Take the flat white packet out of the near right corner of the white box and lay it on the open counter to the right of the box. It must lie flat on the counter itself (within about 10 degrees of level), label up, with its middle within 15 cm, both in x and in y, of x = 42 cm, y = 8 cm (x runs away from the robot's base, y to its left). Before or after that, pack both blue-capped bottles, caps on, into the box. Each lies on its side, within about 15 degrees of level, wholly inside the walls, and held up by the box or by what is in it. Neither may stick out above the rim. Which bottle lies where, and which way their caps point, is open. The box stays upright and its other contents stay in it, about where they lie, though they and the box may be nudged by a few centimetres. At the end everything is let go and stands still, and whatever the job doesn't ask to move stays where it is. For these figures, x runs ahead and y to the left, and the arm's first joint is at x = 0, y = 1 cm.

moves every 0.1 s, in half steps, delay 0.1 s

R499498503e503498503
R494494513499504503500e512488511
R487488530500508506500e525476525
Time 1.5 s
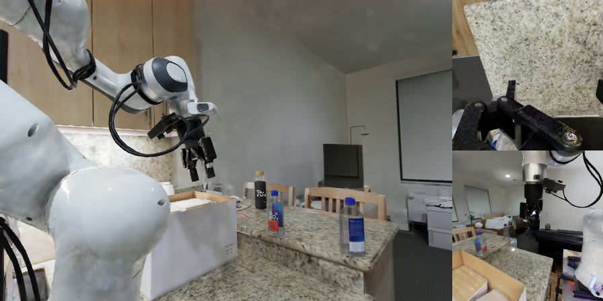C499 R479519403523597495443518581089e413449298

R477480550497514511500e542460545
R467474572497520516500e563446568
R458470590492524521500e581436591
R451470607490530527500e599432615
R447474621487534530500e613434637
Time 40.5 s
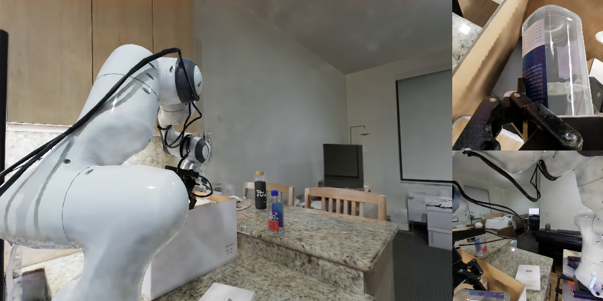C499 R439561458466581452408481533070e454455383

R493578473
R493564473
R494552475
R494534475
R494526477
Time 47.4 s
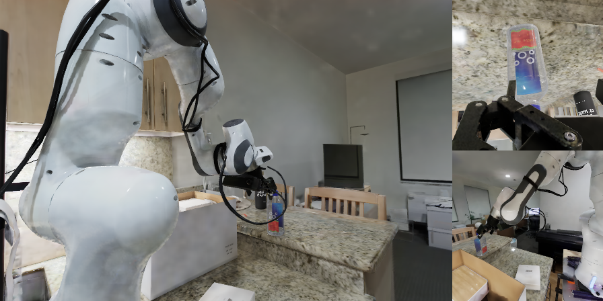C499 R529544469531578555418493557088e462439352

R516474465517490475500e498494482
R510474467514492479500e496494482
R507476470513492481500e497494484
R504478475510494484500e497496484
R502482480506494487500e496496487
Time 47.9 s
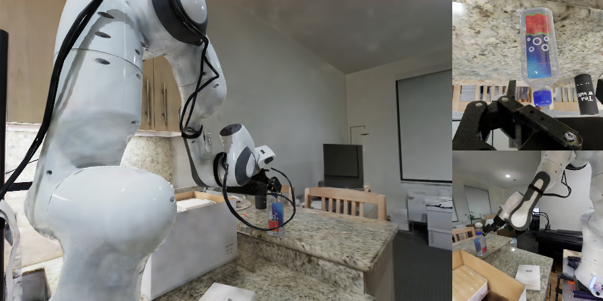C499 R532541464538568563416497554088e463438350

R499484485503494491500e496496489
R497486491502496493500
R497488492502496493500
R498488494503496495500
R498490494501496496500
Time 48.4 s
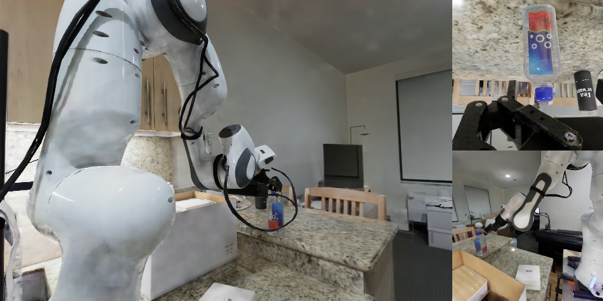C499 R533540463539565565415498553088e463438350

R500492494
R498494494
R497496497
hold
hold
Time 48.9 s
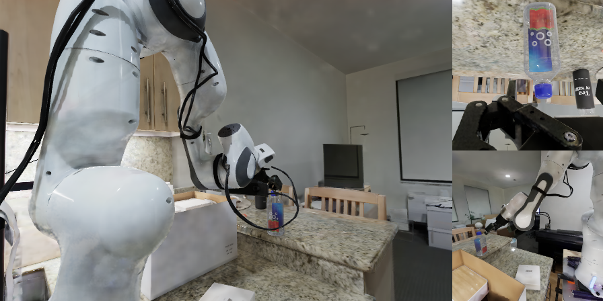C499 R532539462539565566414499552088e463438349

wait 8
R507510508
R509518514
R519540532
R529558549
R529552549
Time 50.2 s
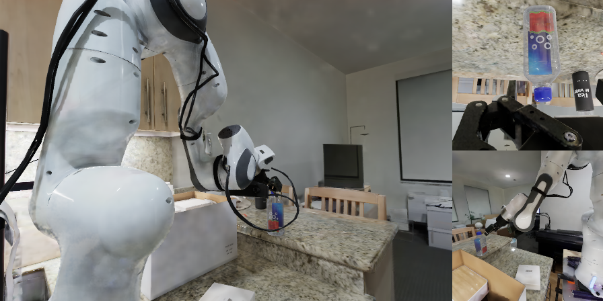C499 R532541462539565565414500551088e464438350

R537562561
R540566569
R540566569
R542570575
R542574581
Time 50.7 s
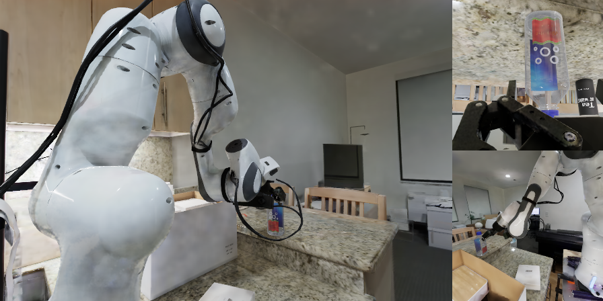C499 R537552469538566565414500551088e471444361

R535560568
R536556570
R536556570
R534548565
R530544559
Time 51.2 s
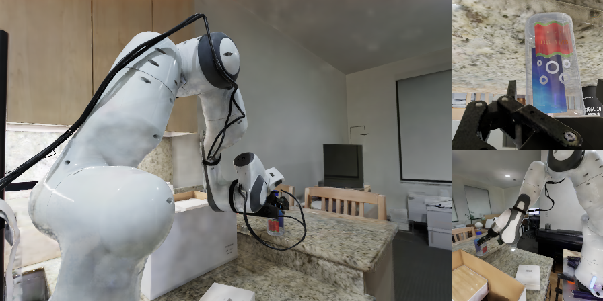C499 R543562479538566565414499551088e478453371

R521532546
R515520533
R510512524503502497460
R506508519501502497460
R503508516501502497460
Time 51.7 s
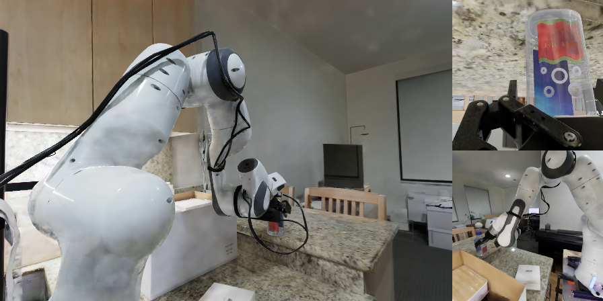C499 R545565483538565566414499551082e481457376

R503508514501502497460
R502508512501502497460
R504510507499502498460
R503510503498500501460
R502510499498500501460
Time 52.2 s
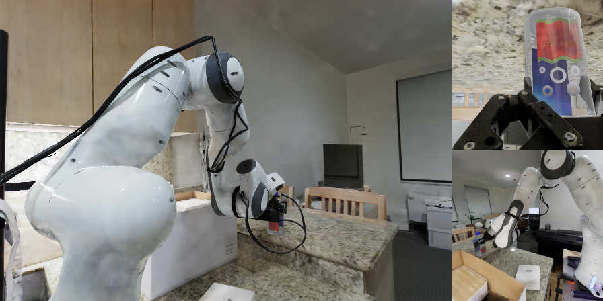C499 R546565486540564566414500552058e480458378

R503510495498500501460
R500510494
R500510494
R500510494
R500510494
R500510494
R500510494
R500510494
R500508494
R499498492
R497486491
R495454485
R491422480
R488402477
R482386477
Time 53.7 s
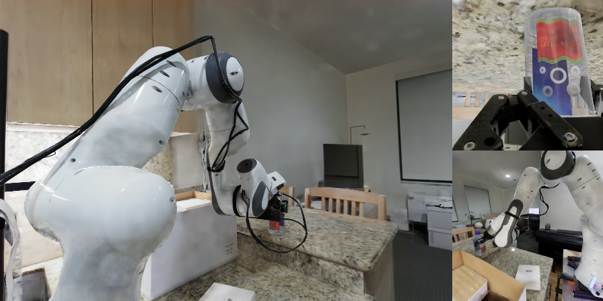C499 R547564486540564566415500552058e480458377

R479404475
R480428477
R480452479
R482464483
R485468486
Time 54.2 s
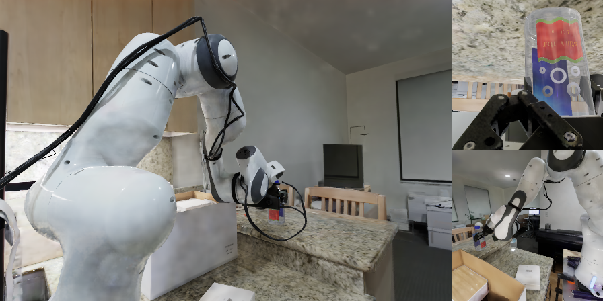C499 R546554484540564565415500552058e476452372

R486466490
R487466492
R489470493
R492480496
R496492499
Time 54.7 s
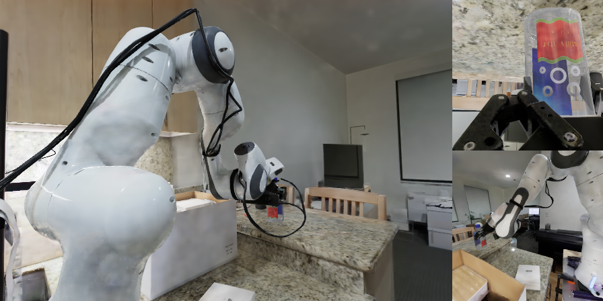C499 R545551483540564565414501552058e475450369

hold
R501506504
R502506506
R504504505
R504504507
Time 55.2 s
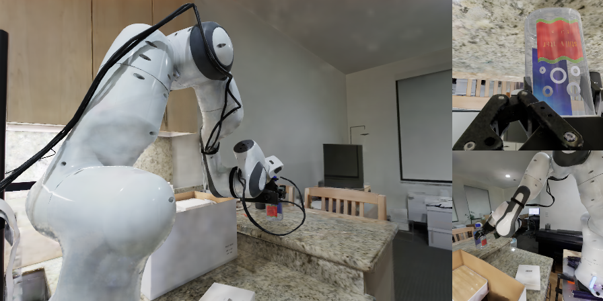C499 R544550482539565565414500551058e474449368

R504504507
R503504508
R503502508
R504500507
R504498507
R504496507
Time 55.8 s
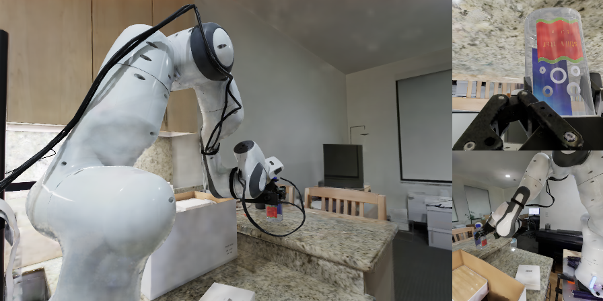C499 R544551482539565565414500552058e474449368

R504496505
R501498504
hold
hold
hold
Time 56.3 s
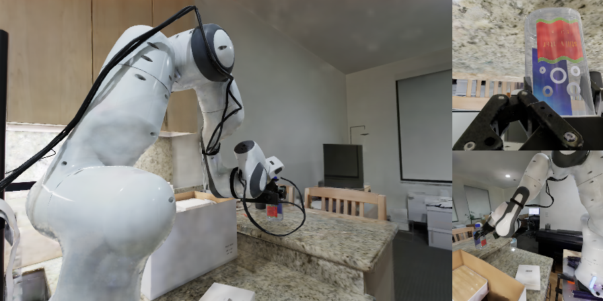C499 R544550483539564565414500552058e474449368

R496492506496500501490
R491484511493498504490
R479464526480498511490
R468446538470496516490
R454424545459496524490
R442410542456496527490
R433412533453498528490
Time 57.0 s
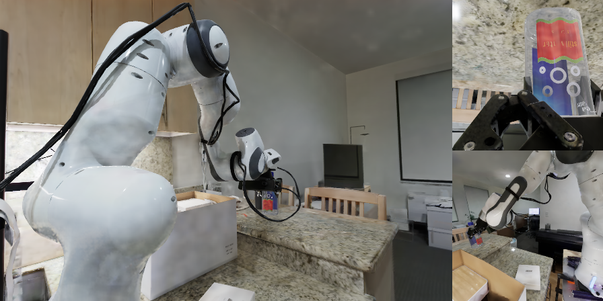C499 R540544490532576556413500549058e472447367

R426422525453500528490
R416438515453502530490
R410450509453504530490
R432470506465502522490
R428478505467504521490
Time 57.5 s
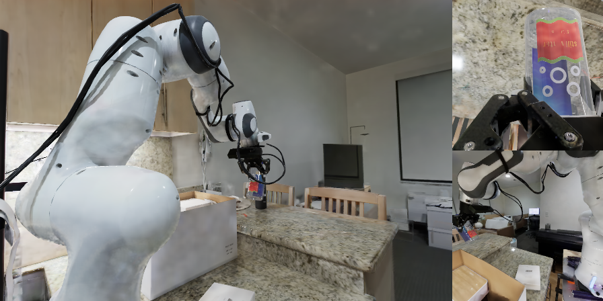C499 R527530493518593531413500549058e467446366

R420486499464504525490
R427490501469504521490
R417482502468504523490
R409480499464506525490
R418482500470506523490
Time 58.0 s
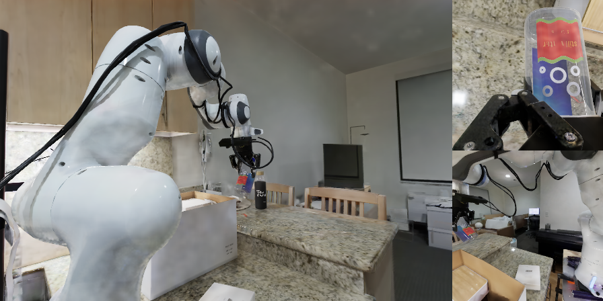C499 R516526491508599511415501552058e467449372

R410484502470506523490
R401488499468508523490
R407492499472508522490
R401496499471510520490
R395502495470514516490
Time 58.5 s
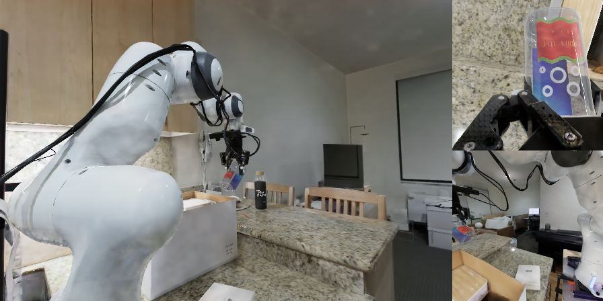C499 R502523489498600491418503557058e467455380

R396506492472514516490
R390512492472516511490
R388518487473518509490
R385522483473518509490
R409514486480514509490
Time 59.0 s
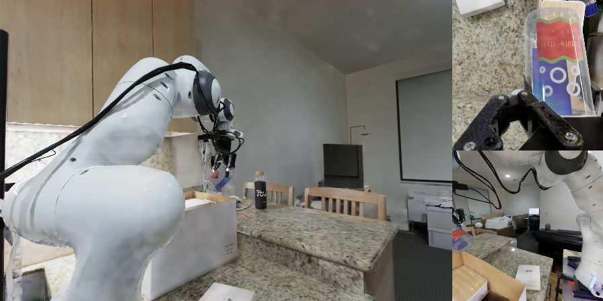C499 R487526486492596475425510565058e465462388

R415524484479514507490
R416534482479514507490
R418536481481514506490
R427554482485510507490
R437570483487508506490
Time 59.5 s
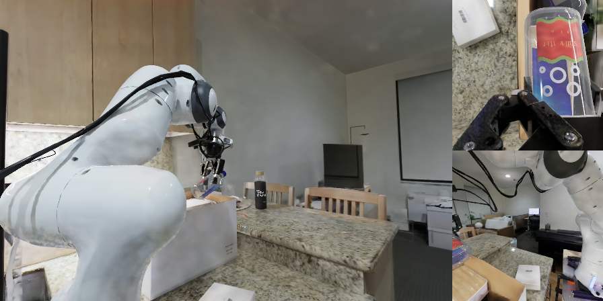C499 R475532484489593466431518571058e463466391

R450564483490504508490
R461574485494502508490
R467582490498502507490
R471576489498502507490
R472580486498500507490
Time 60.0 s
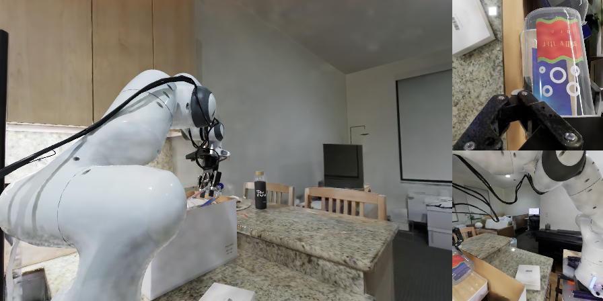C499 R472546483488592462433521571058e462468393

R475582487500500506490
R477572489500500506490
R480560490500500506490
R485544494500500506490
R489536497500500506490
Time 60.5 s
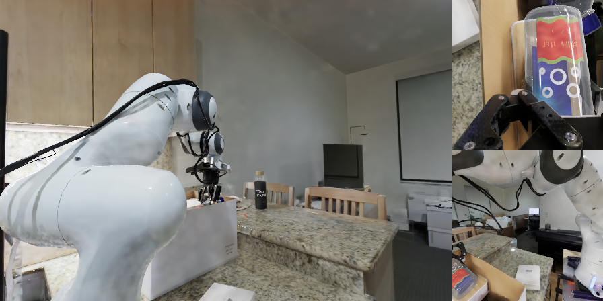C499 R472560483487591461434521572058e462470395

R487534500500500506490
R487536500500498506490
R483530499500498506490
R480524498500498506490
R480518498500498506519
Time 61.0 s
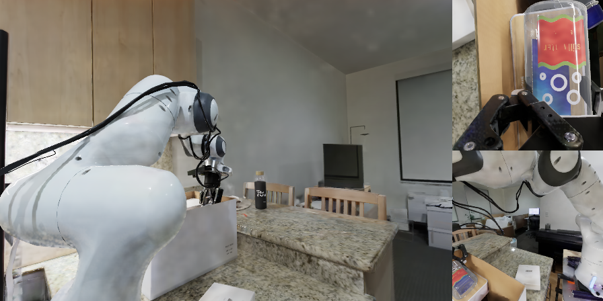C499 R474563483487591462434521572058e463471395

R478514499500498506519
R478512499500498506520
R478512497500498506514
R478496499500496506505
R481482500500496506500
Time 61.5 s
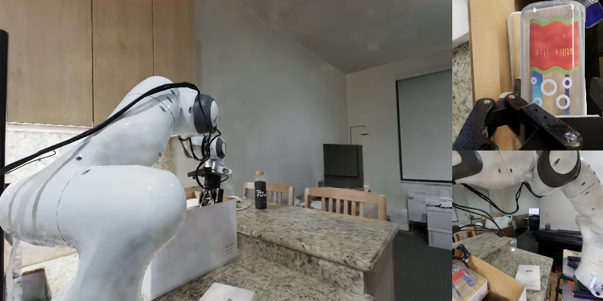C499 R473564484487591462434521572077e463472396

R480450504500496506500
R478422509500496506500
R473388501504496505500
R466368492510496505500
R458352474518494504509
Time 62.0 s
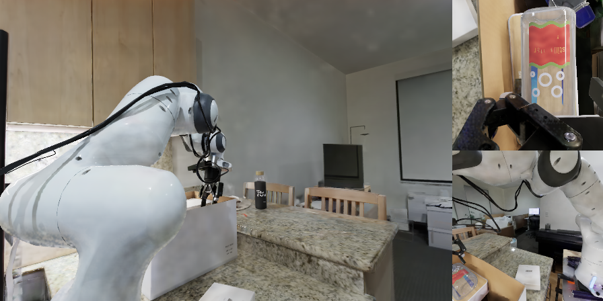C499 R473555486487592464434519573077e463470394

R451340455522494503509
R451362442520494504510
R455388441520494502500
R464438449512494504500
R472478459506496504500
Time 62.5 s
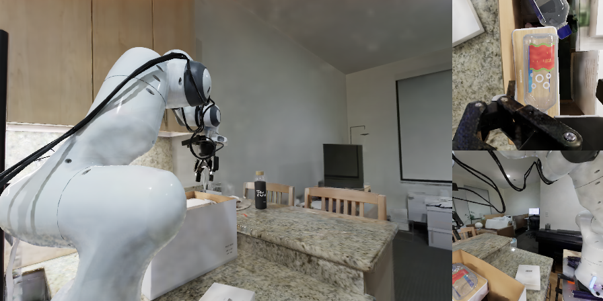C499 R469529484489597477433510574088e460456383

R475504470502496506500
R479512480500496506500
R480510484500496506500
R481504487502496506500
R485498488501496504500
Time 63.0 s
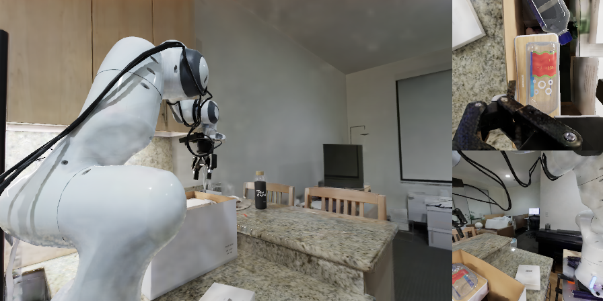C499 R468528481488597478433509574088e459452378

R490494489
R494494494
R497496497
hold
R501504504
